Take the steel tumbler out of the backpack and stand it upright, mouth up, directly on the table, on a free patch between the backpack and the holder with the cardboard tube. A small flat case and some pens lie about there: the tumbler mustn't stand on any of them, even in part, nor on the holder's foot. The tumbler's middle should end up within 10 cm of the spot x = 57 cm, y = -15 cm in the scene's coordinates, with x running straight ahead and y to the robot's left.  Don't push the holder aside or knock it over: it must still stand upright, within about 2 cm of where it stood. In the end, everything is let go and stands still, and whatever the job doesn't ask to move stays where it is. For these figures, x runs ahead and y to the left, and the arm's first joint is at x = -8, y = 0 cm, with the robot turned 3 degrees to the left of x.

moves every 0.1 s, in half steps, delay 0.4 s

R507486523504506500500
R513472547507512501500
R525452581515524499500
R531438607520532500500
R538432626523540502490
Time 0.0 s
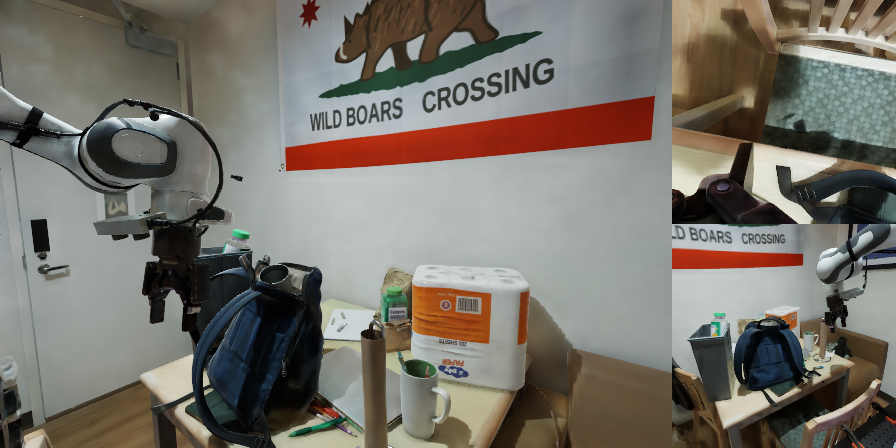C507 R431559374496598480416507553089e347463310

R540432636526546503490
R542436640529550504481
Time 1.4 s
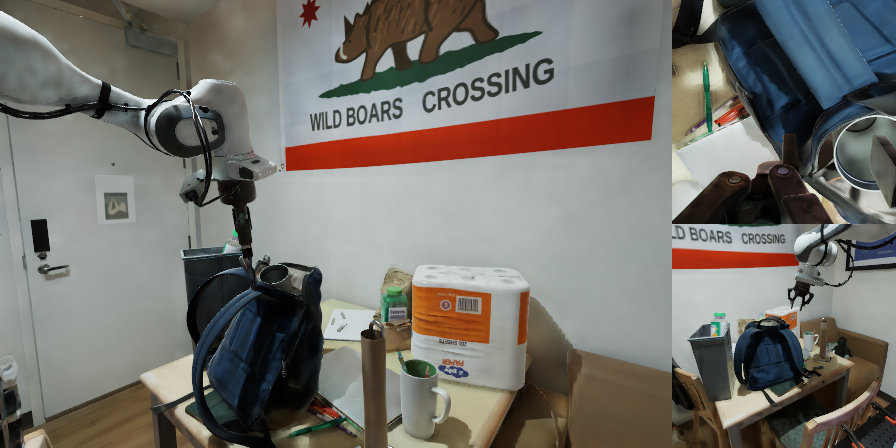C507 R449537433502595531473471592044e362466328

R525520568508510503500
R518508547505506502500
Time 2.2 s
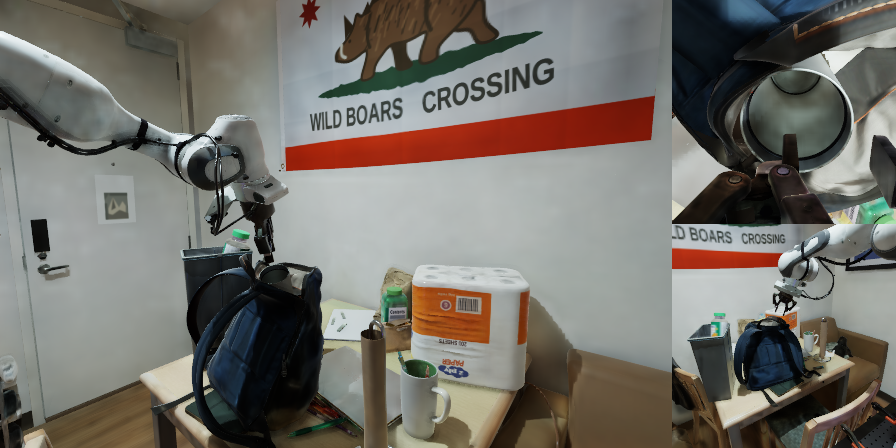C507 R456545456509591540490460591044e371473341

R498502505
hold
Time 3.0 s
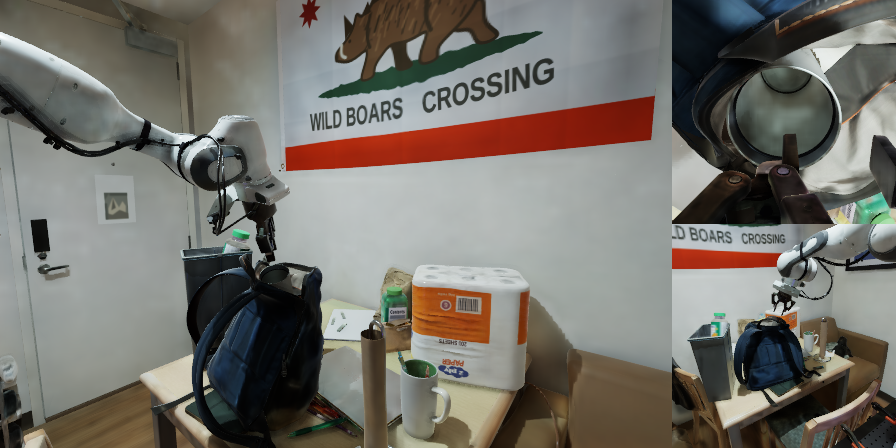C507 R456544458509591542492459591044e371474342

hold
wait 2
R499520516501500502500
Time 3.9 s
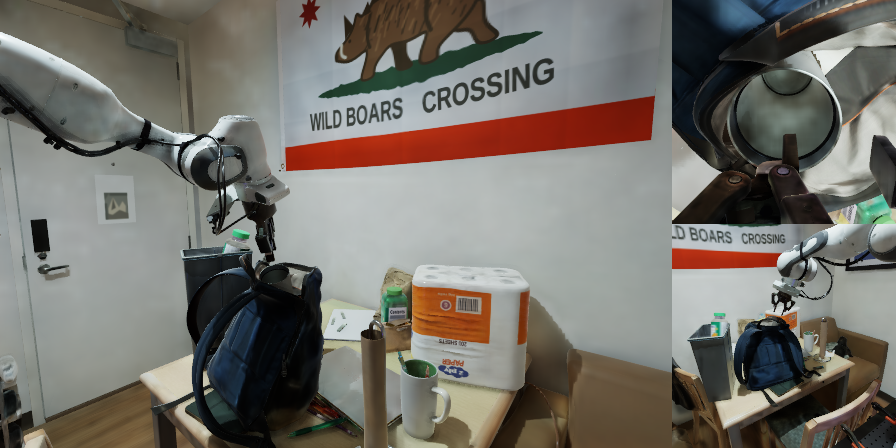C507 R456545458508591541492459591044e371474343

R513530532
R514524529505500496488
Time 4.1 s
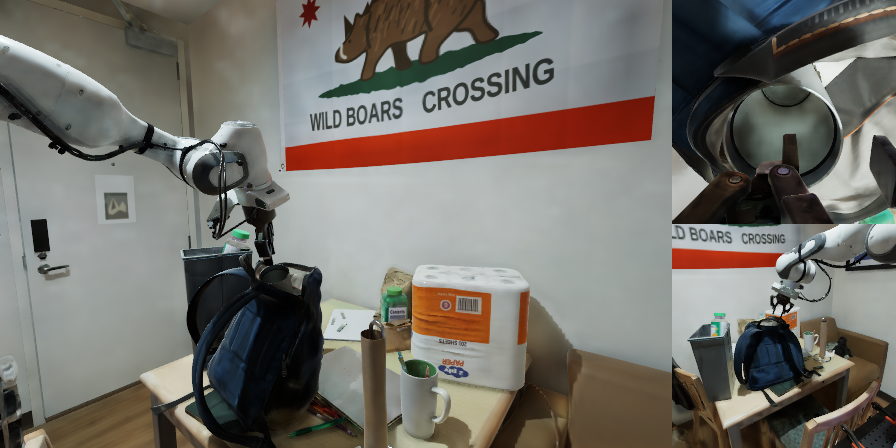C507 R454548460506591541493459591044e372475344

R512520525505500496488
R511518523505500496490
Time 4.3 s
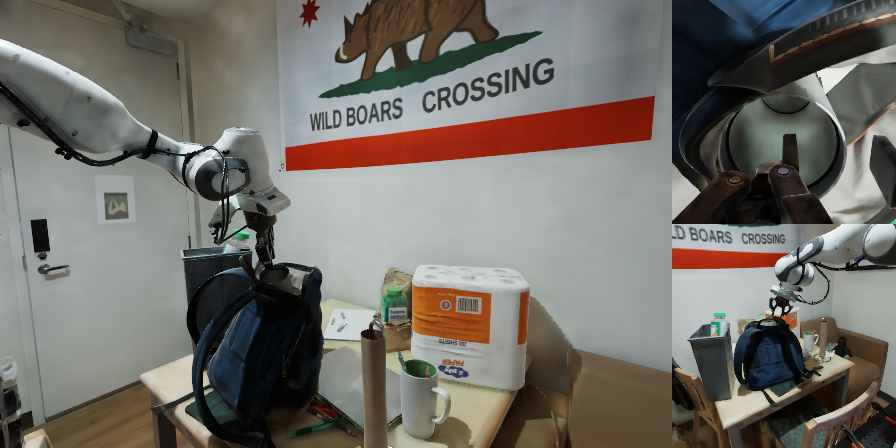C507 R454551462505591541493460591044e373476346

R511518523505500496500
R511518523506500495500
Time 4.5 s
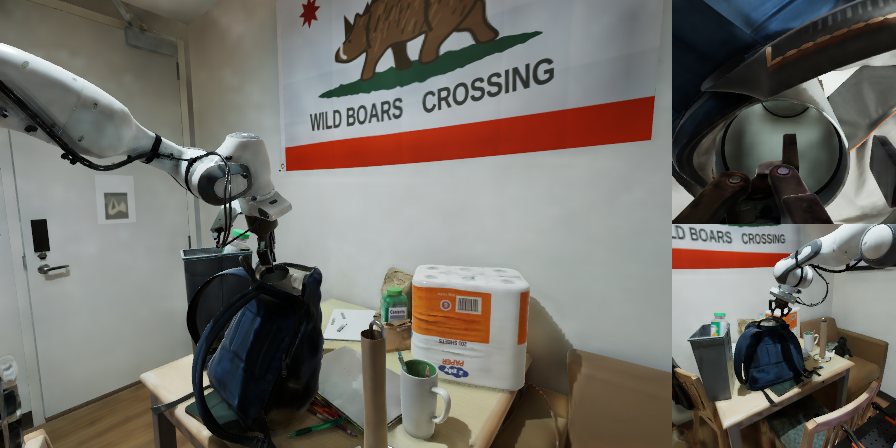C507 R454554463504591541493460591044e374477347

R510516522506500495500
R511512519505500496468
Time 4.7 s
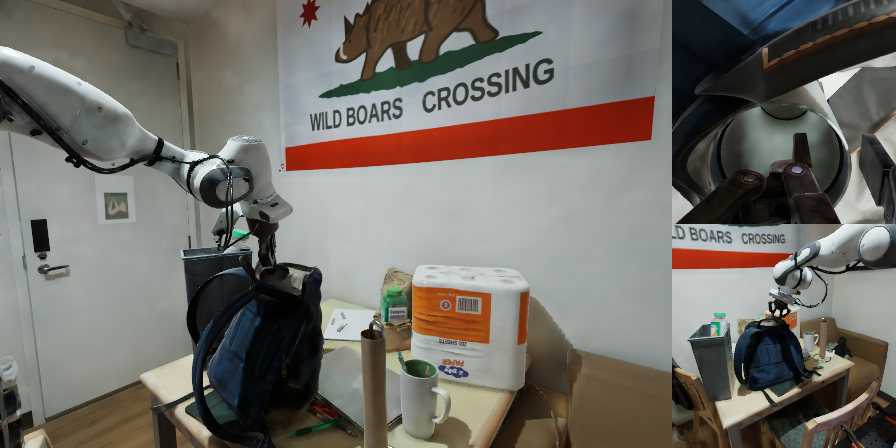C507 R455555464504591541493460591033e375478348

R510508515504500494468
R509504514504500494470
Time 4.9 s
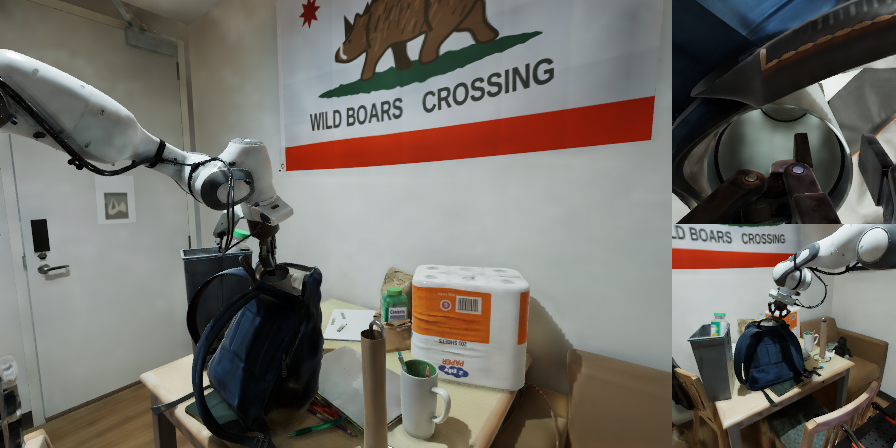C507 R455556464504591541494460591032e375478348

R509502514504500494480
R509504509504500494489
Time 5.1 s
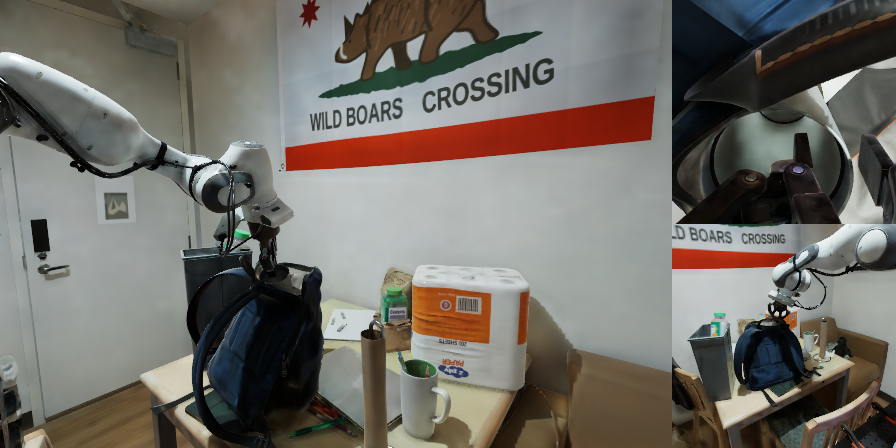C507 R455558465504591541494459591031e376479349

R503508507502500495493
R501508506503500496494
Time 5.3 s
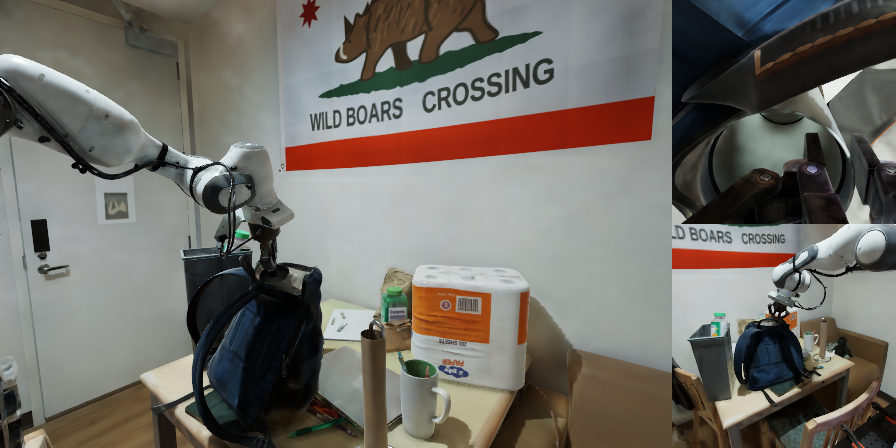C507 R455558466504591541494459591016e376479349

R500508504501498497495
R497508504
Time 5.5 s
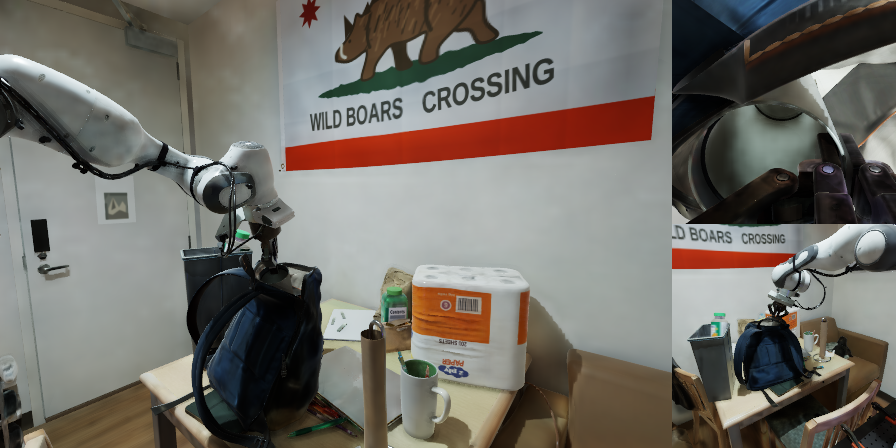C507 R456557466505591542494458591008e376479349

R497508504
R496506502
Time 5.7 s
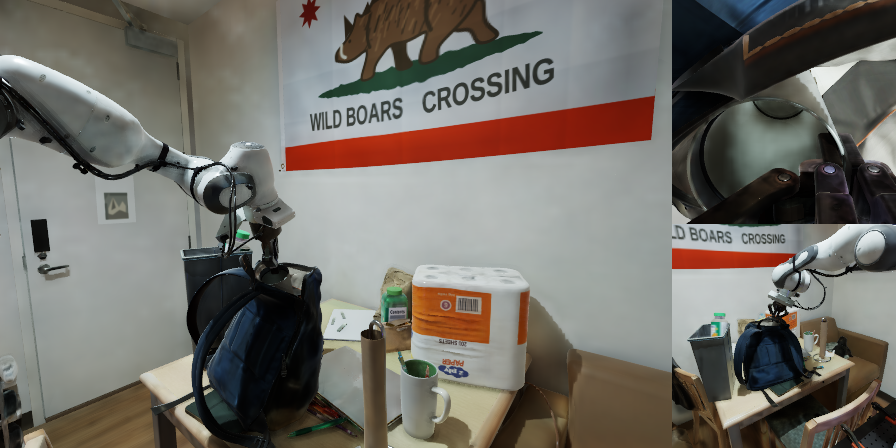C507 R456557466505590542494458591006e376479349

R496506502
R496506502
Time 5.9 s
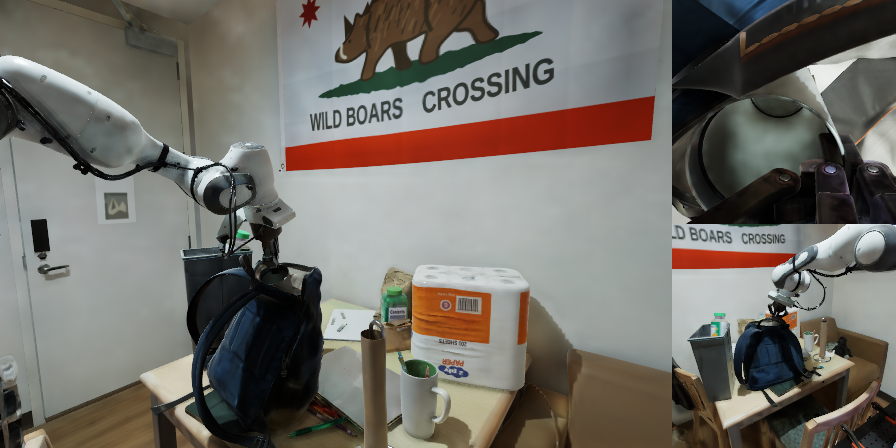C507 R457557466506590543494458590006e376479349

R496506502
R496506502
R496506502
R496506502
R496506502
R496506502
R496506502
R497488493
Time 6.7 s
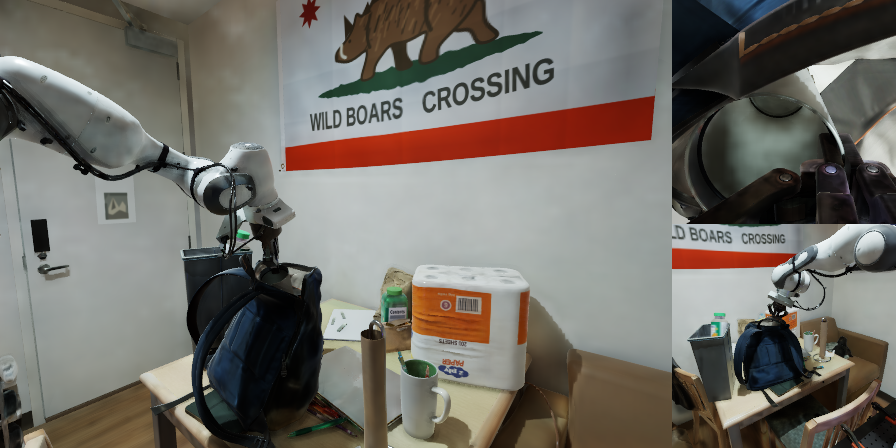C507 R457557467506590543493458590005e376479350

R496468486
R492438475
R492408464
R488366446
R485334432
R486310418
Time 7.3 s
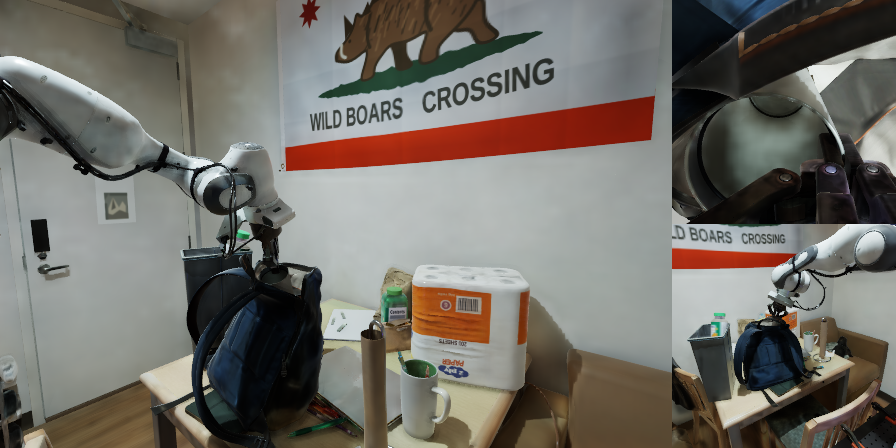C507 R457557467506590543493458590005e376479350

R486304409
R488310404
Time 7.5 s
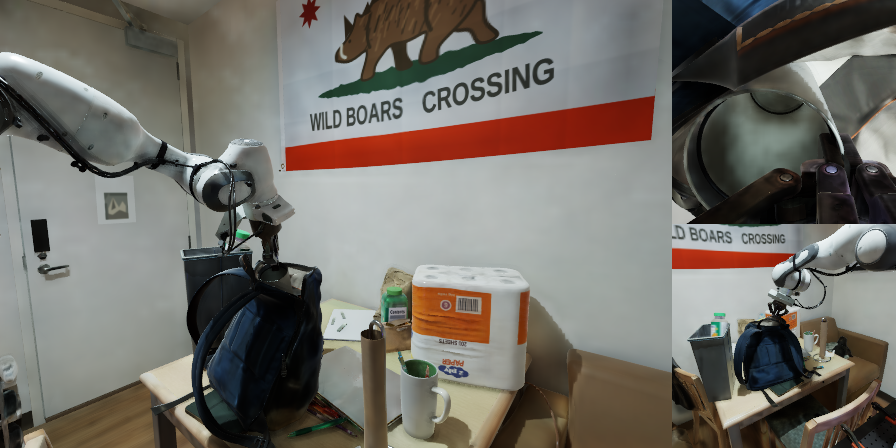C507 R456554466506590543493457590005e375478348

R491318402
R497328400496504500496
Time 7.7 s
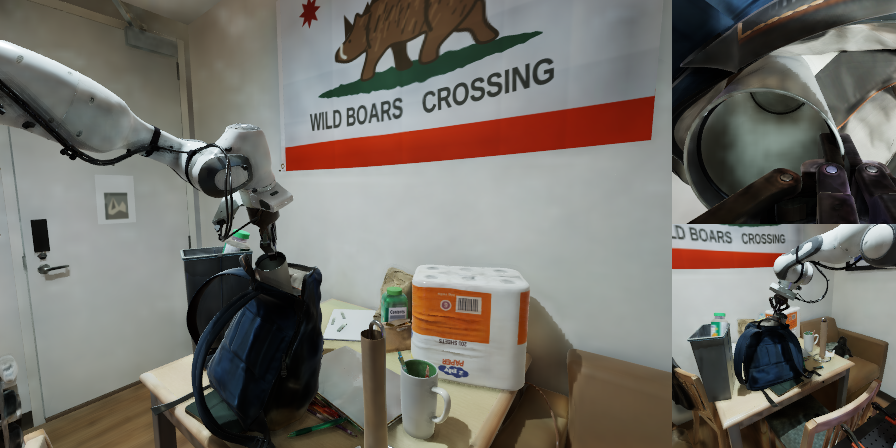C507 R456544463506590544492457590005e373476345

R501332395496504500496
R528362383490498498496
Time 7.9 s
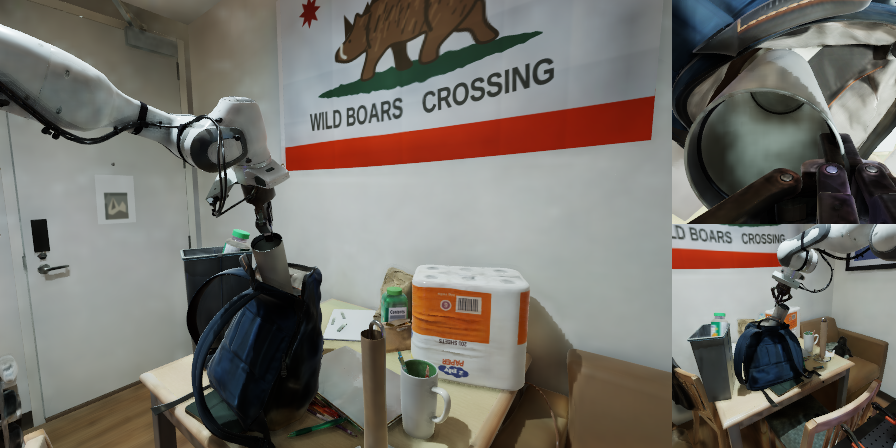C507 R454531459506589545492456589005e370473341

R551390370486492498496
R579440367480482496496
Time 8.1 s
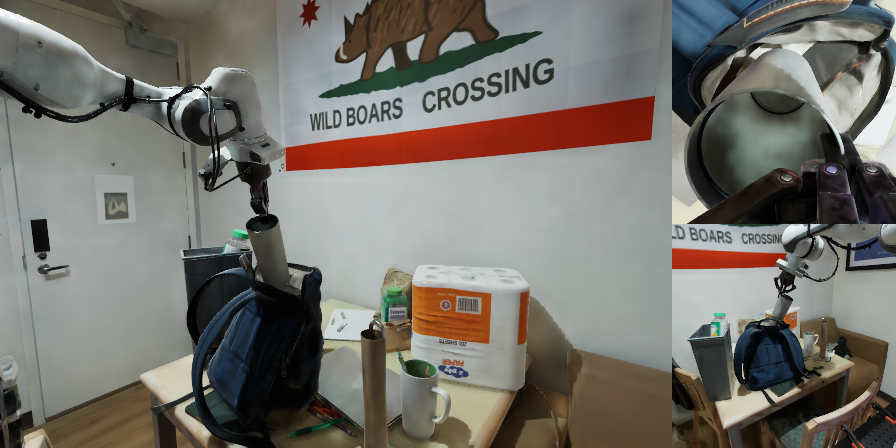C507 R453519453505589545491455589005e368470337

R598478371477474493496
R603522391474468492496
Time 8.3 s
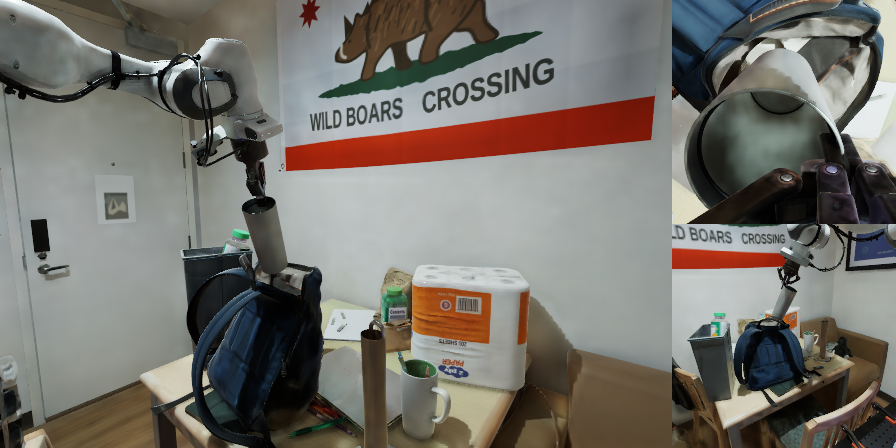C507 R453508448505589545491455589005e367469334

R602552407472464491496
R590580429470460492496
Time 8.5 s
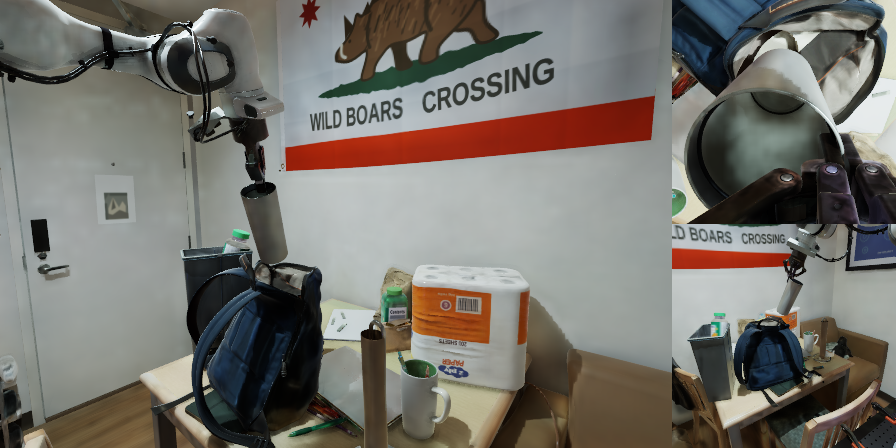C507 R455502442505590544490457590005e367468332

R578596441467458491496
R563610455467456491496
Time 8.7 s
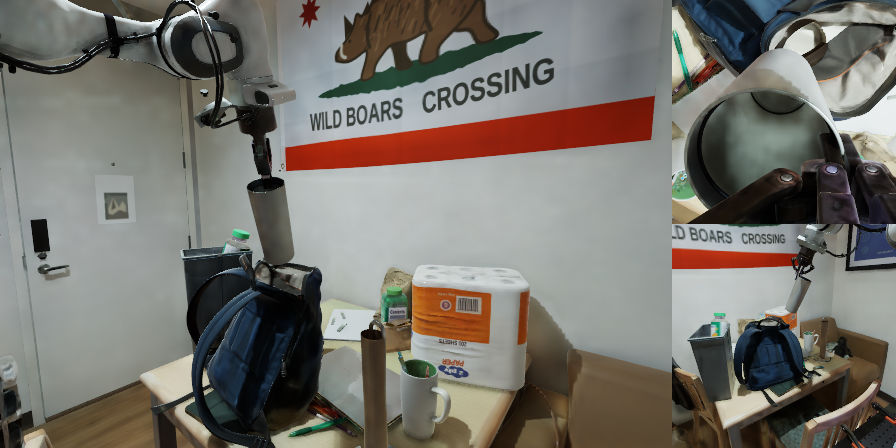C507 R463501430503592539483462591005e370469332

R549618463467456491496
R538622473467456491496
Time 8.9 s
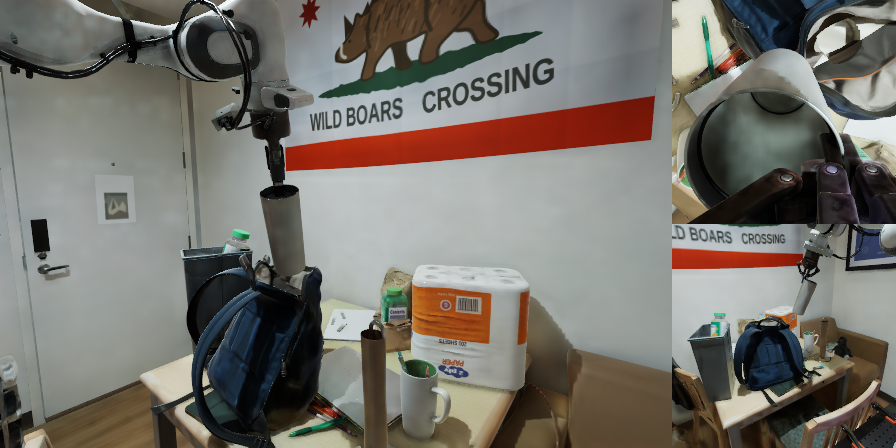C507 R470506424501594534474468591005e374472334

R531626481469458490496
R522632490473460489496
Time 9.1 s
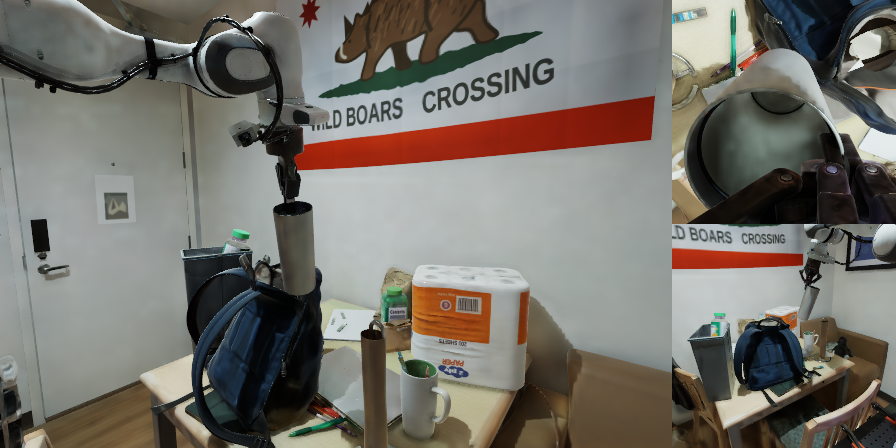C507 R475516421500596527464475590005e379474336

R515638495475462490496
R510640493478466491496
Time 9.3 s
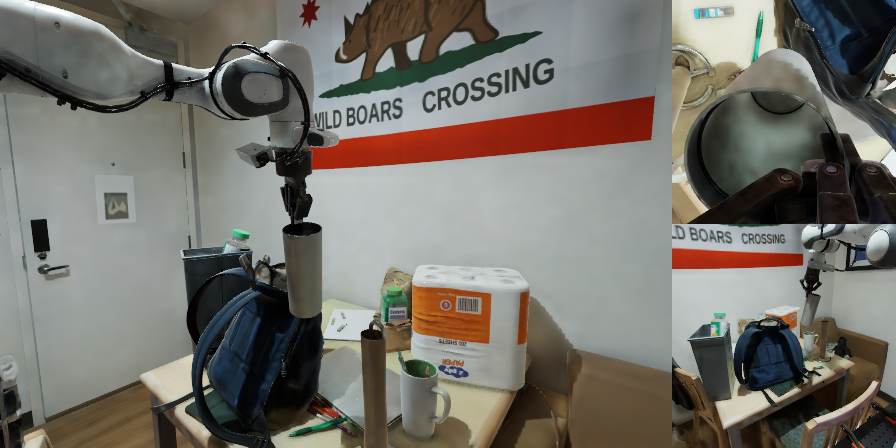C507 R478528420498598519454482587005e382477339

R508640489480470490496
R511638481485480492496
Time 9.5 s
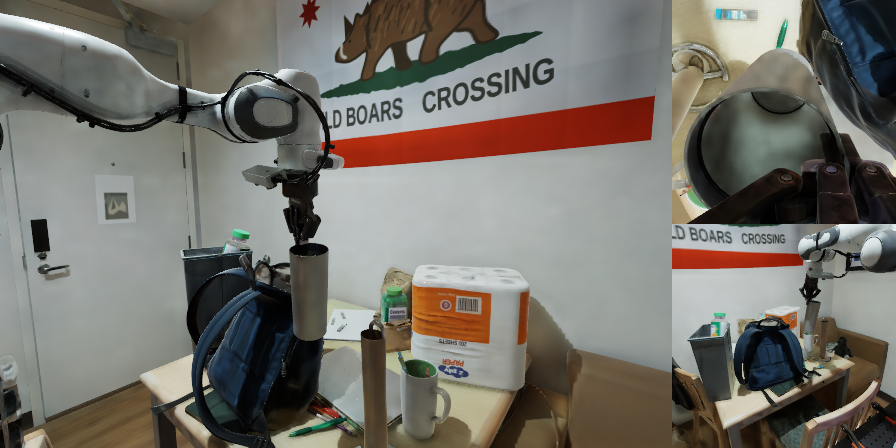C507 R480539419497599512445489583005e384480342

R515636475490488494496
R518622472495494494496
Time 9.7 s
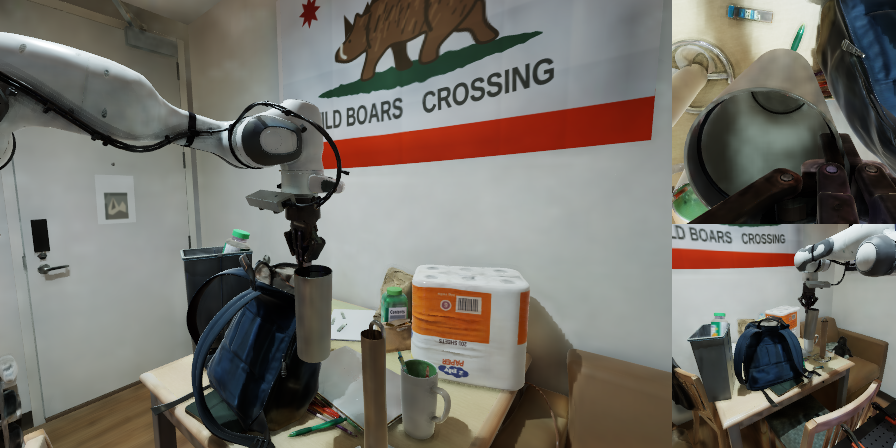C507 R481552421498600506437494578005e386483345

R519608469497496495496
R519580469497496495496
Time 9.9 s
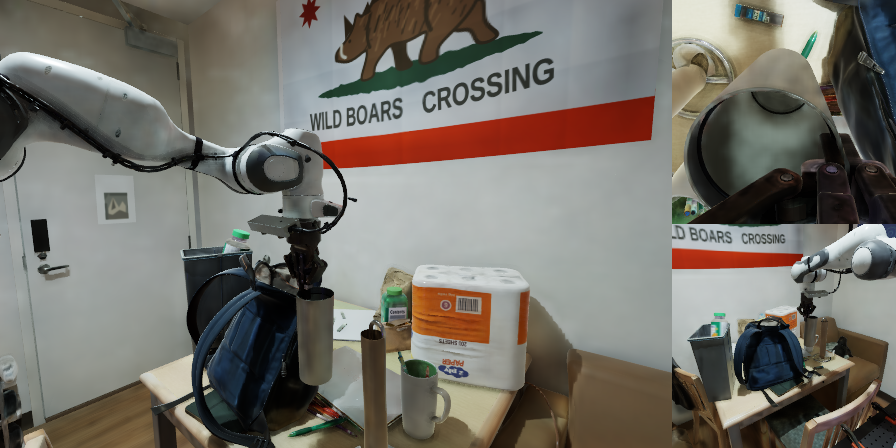C507 R481565422499600501432498573005e387485348

R518556472
R518532476
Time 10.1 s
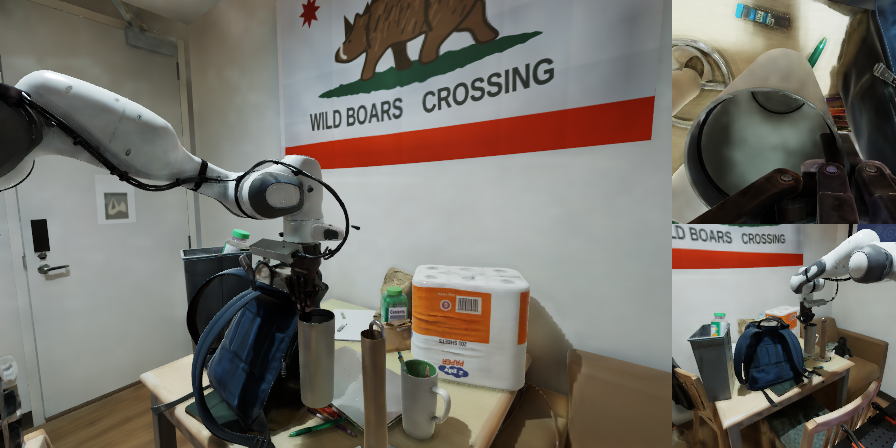C507 R481574422499600499430500572005e388487349

R517516479
R517498479
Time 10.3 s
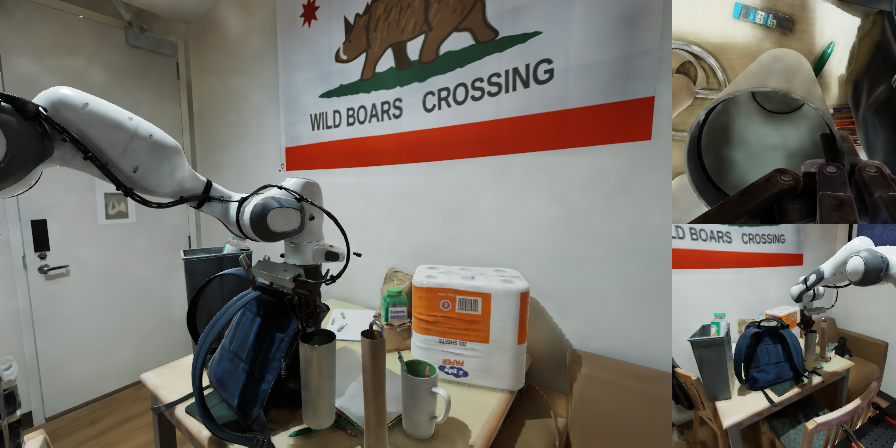C507 R481588421500600499430501571005e390489351

R515486480
R516478482
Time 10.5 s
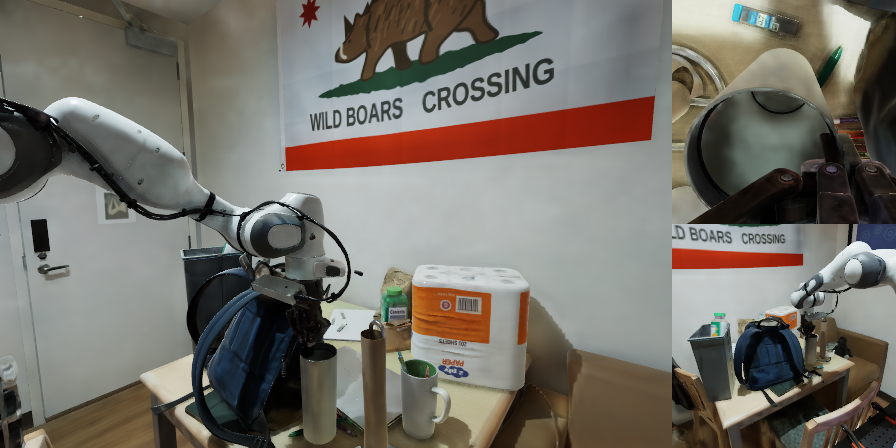C507 R482594420500600498429501571005e391491352

R514474482
R514474482
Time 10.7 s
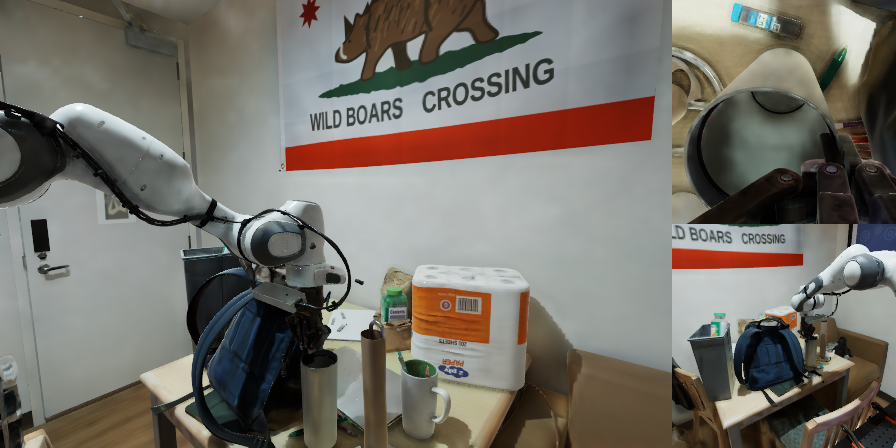C507 R482597420500600498429501571005e392492352

R514474482
R512474483
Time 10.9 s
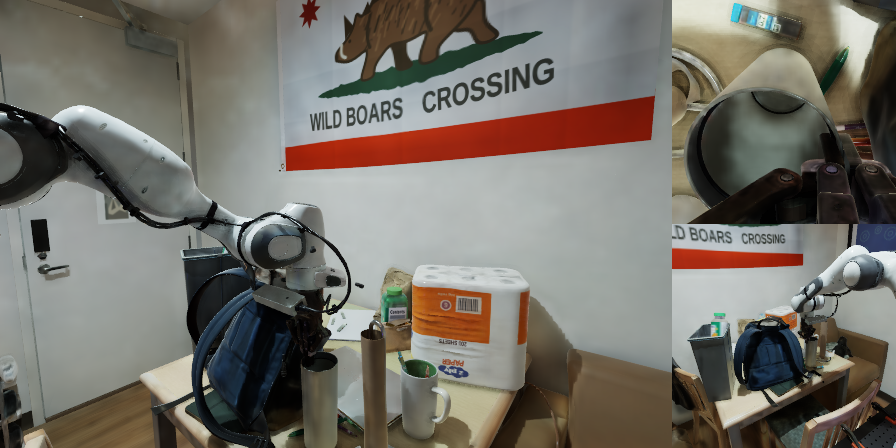C507 R482599420500600498429501571005e392492352

R507476488
R499482494
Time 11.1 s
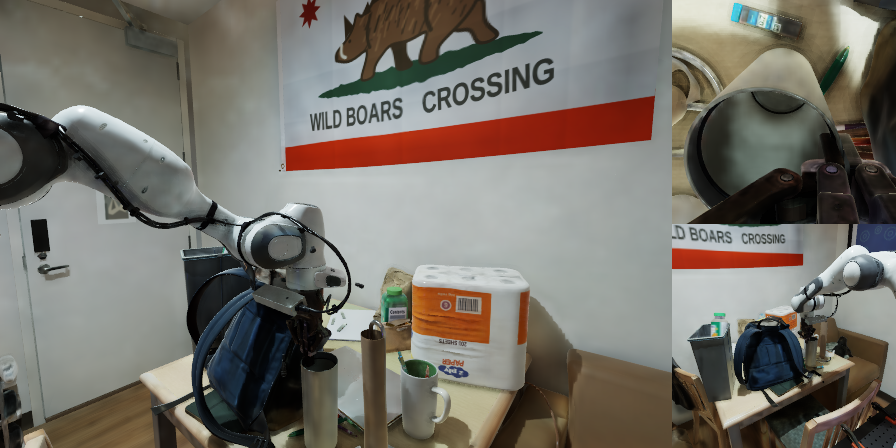C507 R482599420500600498429501571005e392492352

R494492496
R490500498
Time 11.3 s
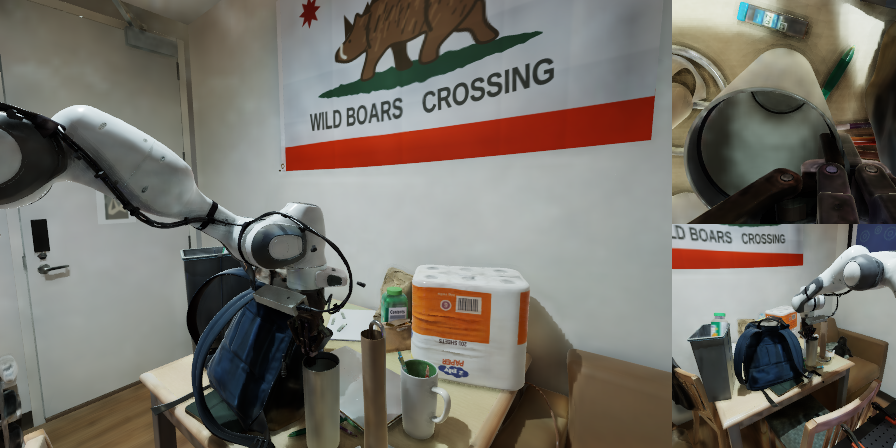C507 R483598419501600498429502570005e392492352

R489506496
R491506495
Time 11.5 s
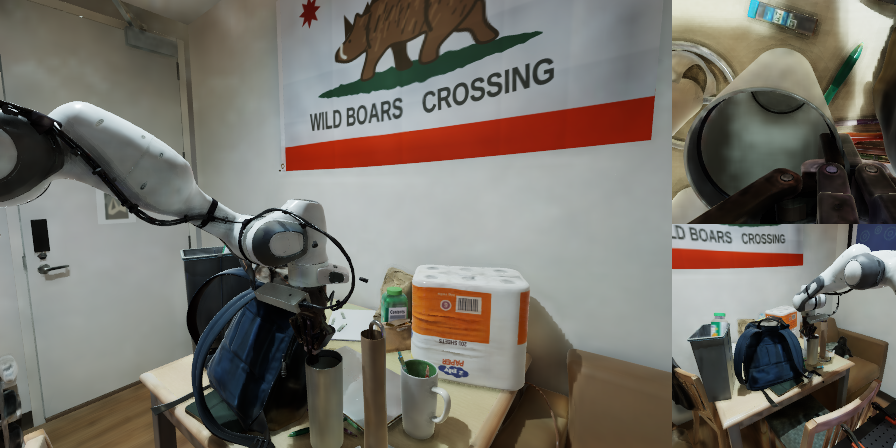C507 R484596418502600498429503570005e392491351

R496502495
R498500496
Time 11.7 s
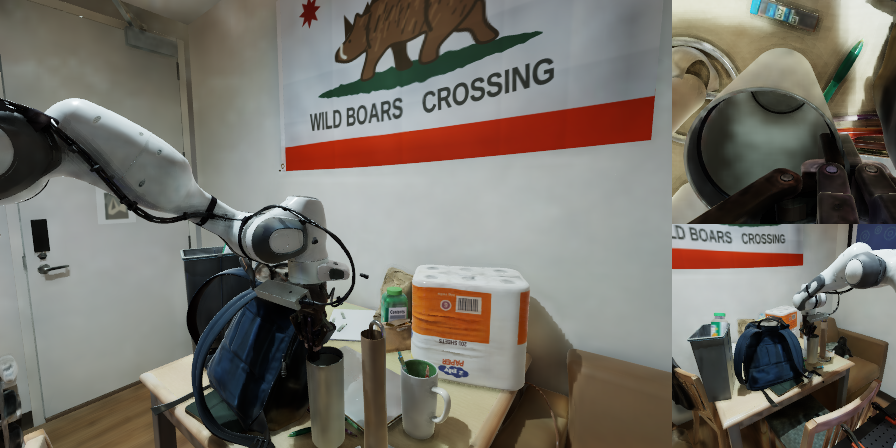C507 R485595418503600499429503570005e392491351

hold
hold
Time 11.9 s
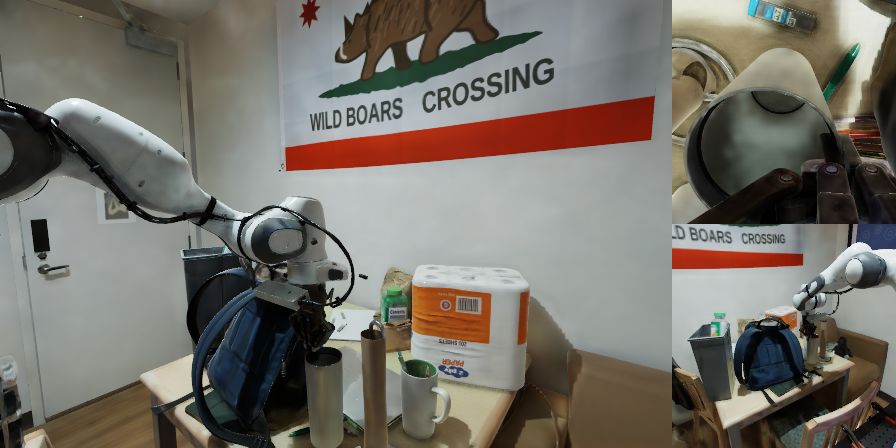C507 R484595418502600498428503570005e392491351

R503508496
R505516497
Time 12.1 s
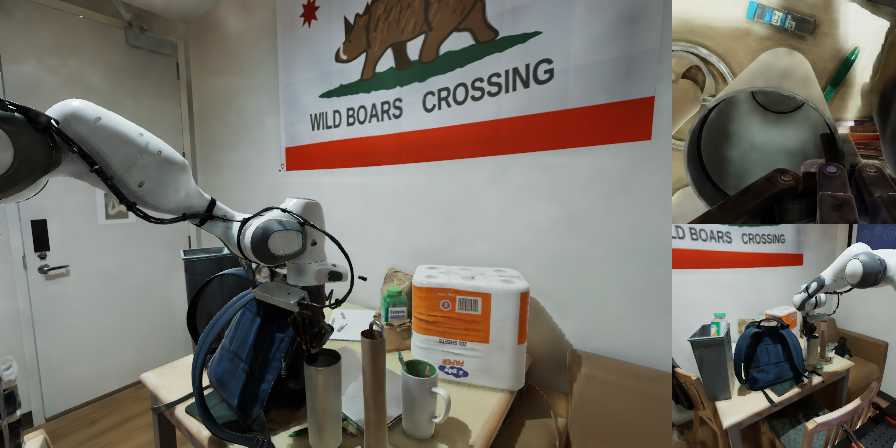C507 R484596418502600498428503570005e392491351

R506518499
R507522501
R506526504
R507526506
